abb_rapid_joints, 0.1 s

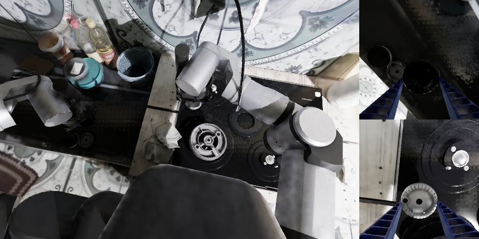R joints -94 -29 67 -77 -79 88 -31, 437 0 148, 20 3 -98, 16 -99 0, 65. L joints -49 106 -59 -124 80 65 -7, 290 413 110, 13 20 -97, 81 -58 -1, 66. Camera 139 -1 800, 31 6 -95, 19 -98 0
T_ROB_R: MoveAbsJ [-94.5,-29.3,66.5,-76.7,-78.9,87.9,-30.5], vmax, fine, tool0;
T_ROB_R: g_MoveTo 64.7;
T_ROB_L: MoveAbsJ [-48.6,105.6,-58.8,-124.1,79.5,65.2,-7.5], vmax, fine, tool0;
T_ROB_L: g_MoveTo 66.5;

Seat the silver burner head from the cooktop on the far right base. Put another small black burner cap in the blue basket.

T_ROB_R: MoveAbsJ [-95.3,-30.4,65.7,-77.1,-79.8,89.0,-30.6], vmax, fine, tool0;
T_ROB_R: g_MoveTo 47.8;
T_ROB_L: MoveAbsJ [-51.6,103.0,-56.7,-122.0,80.6,69.7,-6.7], vmax, fine, tool0;
T_ROB_L: g_MoveTo 49.6;
